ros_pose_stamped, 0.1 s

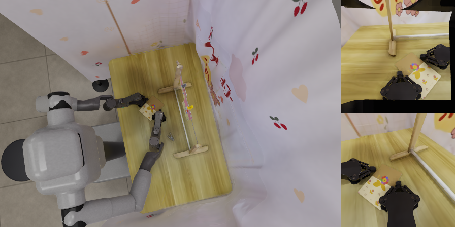R 394 186 11, 27 80 -54, 95 -32 0, 0. L 325 277 11, 84 7 -54, 9 -100 0, 0. Camera 419 -20 1446, 3 12 -99, 98 -19 0
right_pose: {position: {x: 0.3938, y: 0.1856, z: 0.0112}, orientation: {x: -0.713, y: -0.510, z: -0.391, w: 0.279}}
right_gripper: {position: 0.0000}
left_pose: {position: {x: 0.3251, y: 0.2768, z: 0.0111}, orientation: {x: -0.877, y: -0.037, z: -0.479, w: 0.021}}
left_gripper: {position: 0.0000}

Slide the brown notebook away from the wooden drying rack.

right_pose: {position: {x: 0.3779, y: 0.1800, z: 0.0103}, orientation: {x: -0.714, y: -0.509, z: -0.388, w: 0.281}}
right_gripper: {position: 0.0002}
left_pose: {position: {x: 0.3127, y: 0.2701, z: 0.0102}, orientation: {x: -0.879, y: -0.026, z: -0.476, w: 0.016}}
